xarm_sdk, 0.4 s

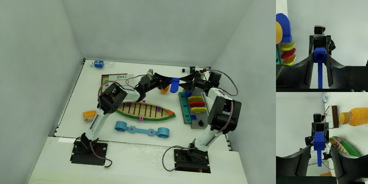R 414 -234 209, 51 84 -19, -10 -17 -98, 51. L 426 -163 200, 55 -83 9, 10 17 98, 28. Camera -195 21 944, 56 2 -83, 7 -100 2
right.set_servo_cartesian([414.0, -234.0, 209.4, -101.1, -0.1, -31.1])
right.set_gripper_position(491)
left.set_servo_cartesian([426.2, -163.3, 200.3, 84.9, 9.9, 32.8])
left.set_gripper_position(268)

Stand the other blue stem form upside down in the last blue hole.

right.set_servo_cartesian([421.1, -218.4, 209.9, -100.9, -0.5, -31.8])
right.set_gripper_position(499)
left.set_gripper_position(0)
